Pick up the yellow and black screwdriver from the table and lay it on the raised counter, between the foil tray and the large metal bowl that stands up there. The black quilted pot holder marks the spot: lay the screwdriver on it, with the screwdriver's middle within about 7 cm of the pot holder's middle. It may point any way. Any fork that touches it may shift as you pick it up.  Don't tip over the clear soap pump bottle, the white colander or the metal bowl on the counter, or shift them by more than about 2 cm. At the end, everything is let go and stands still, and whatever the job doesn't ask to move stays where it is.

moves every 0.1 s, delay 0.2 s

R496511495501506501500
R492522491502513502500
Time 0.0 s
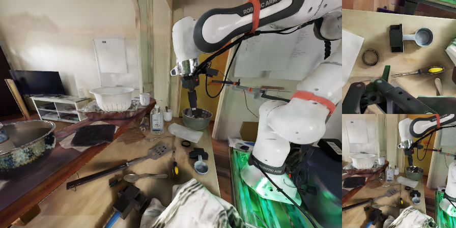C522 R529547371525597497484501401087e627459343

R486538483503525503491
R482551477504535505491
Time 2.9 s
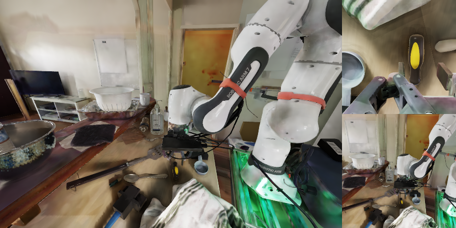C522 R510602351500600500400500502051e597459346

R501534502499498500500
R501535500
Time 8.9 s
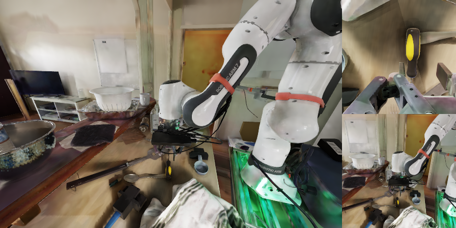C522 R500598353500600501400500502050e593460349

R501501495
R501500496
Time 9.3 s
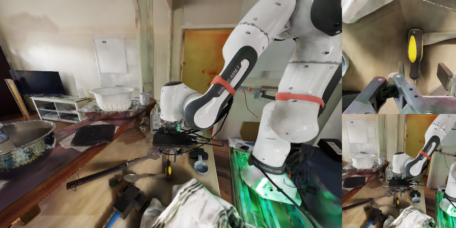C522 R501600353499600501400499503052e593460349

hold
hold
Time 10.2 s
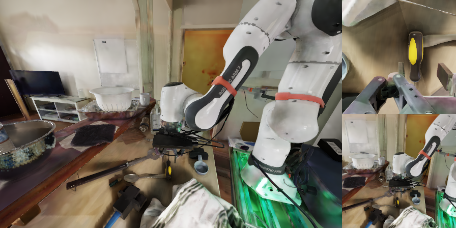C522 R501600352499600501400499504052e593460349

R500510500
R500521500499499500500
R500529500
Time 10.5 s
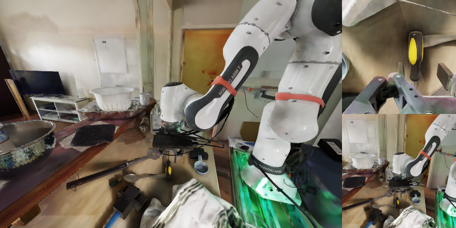C522 R501600352499600501400499504052e593460349

R499535500
R498534500
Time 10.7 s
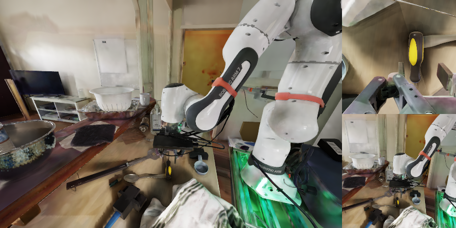C522 R501601352498600501400498504052e592460349

R497531500
R497525500
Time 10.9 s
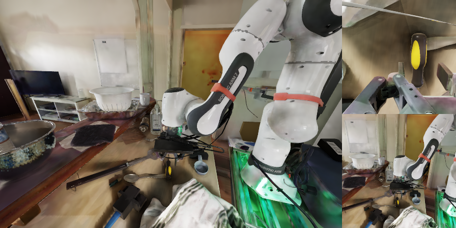C522 R502606352498600501400498503052e588461351

R496519501
R496513502
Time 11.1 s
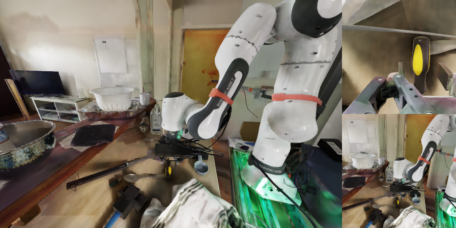C522 R502610352498600501400498503052e585462353

R495509502
R495506503500500499460
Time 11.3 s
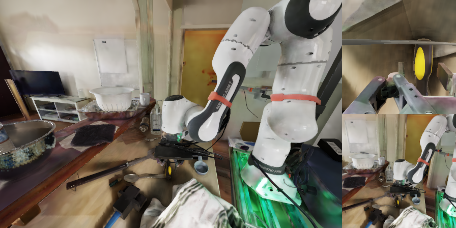C522 R502612351498600500400498503052e583463355

R495505503500500499460
R495505503500500499460
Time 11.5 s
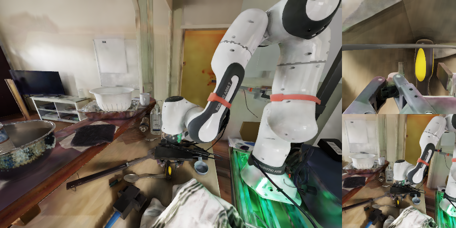C522 R503613351498600500400498503050e582463355

R495505502500499499461
R496505501500499499471
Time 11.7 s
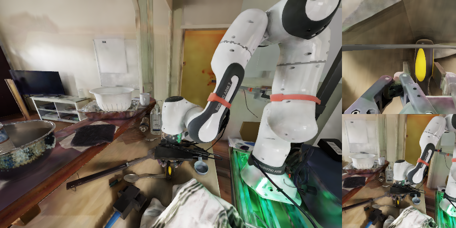C522 R502613352498600500400498503033e582463355

R498505500500500499473
R499505499500500499473
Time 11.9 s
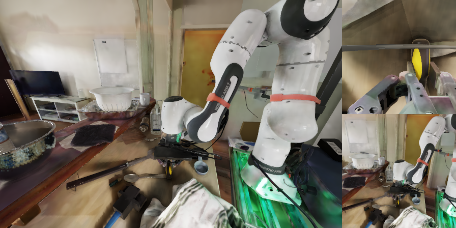C522 R502613352498600500400498503027e582463356

R500505499500500499473
R501505499
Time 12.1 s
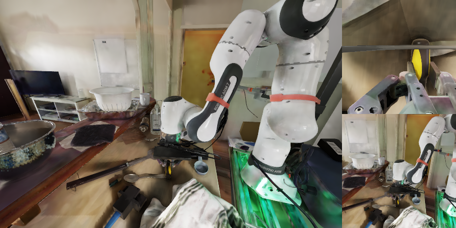C522 R501613352498600501400498503026e582463356

R502505499
R502505499
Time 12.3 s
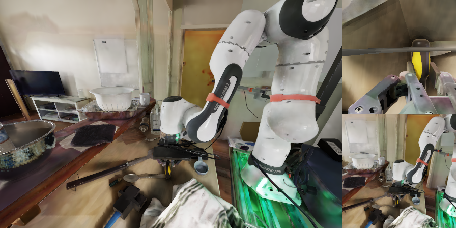C522 R501613352498600501400498503026e581463356

R502505499
R502505499
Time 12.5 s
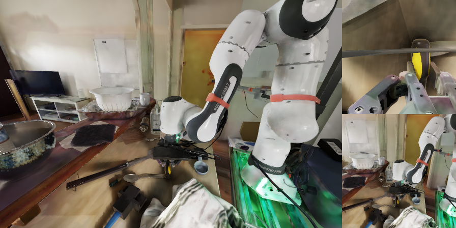C522 R501613352498600501400498503026e581463356

R502505499
R502505499
R502504499
R502504499
R502504499
R502504499
R502504499
R502504499
R502504499
R502504499
R502504499
R503504499
R503504499499500498514
R503504499499500498512
R503504498499500498512
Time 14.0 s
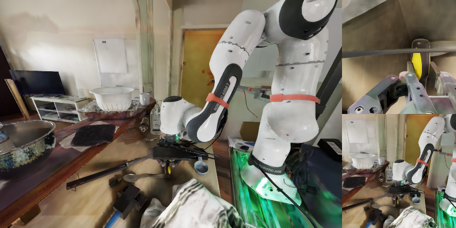C522 R501613352498600501400498503026e581463356

R501502499499500499505
R499498500
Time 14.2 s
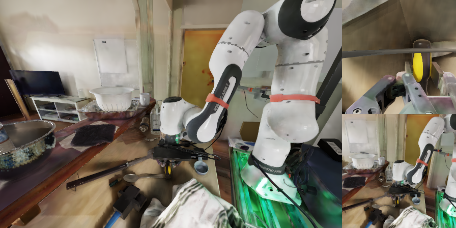C522 R501614352499600500400499503036e580464356

R498494501
R499493502
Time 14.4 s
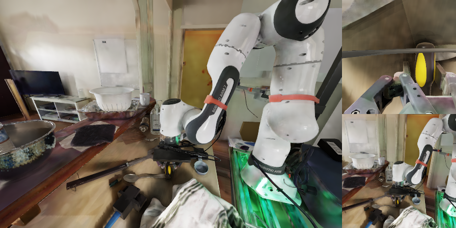C522 R502616352500600499400500503039e579464357

R500494502
R502495502
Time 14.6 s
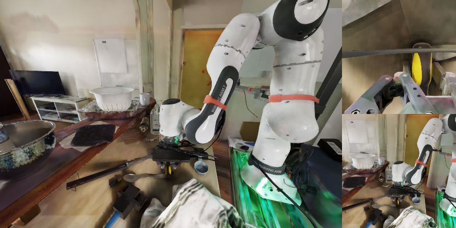C522 R501616352500600499400500503038e579465357

R503495501
R503496501
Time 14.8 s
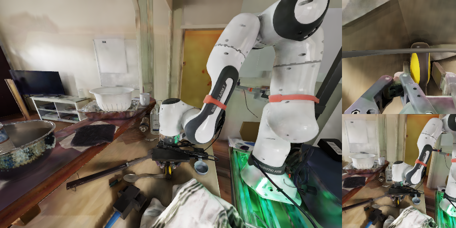C522 R501615352499600499400499503038e579464357

R503500501
R504503501
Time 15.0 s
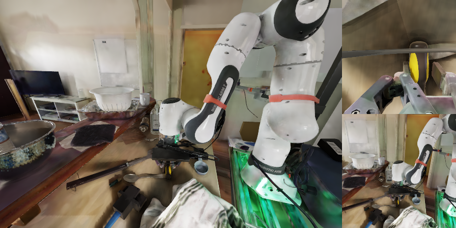C522 R500615352499600500400499503038e579464357

R504504500
R503504500
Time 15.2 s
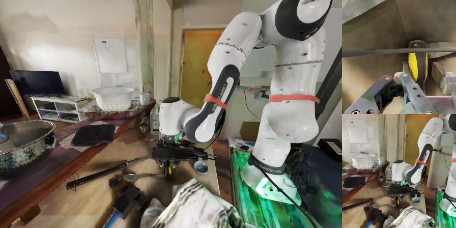C522 R500614352499600500400499503038e580464357

R502503501
R502503501
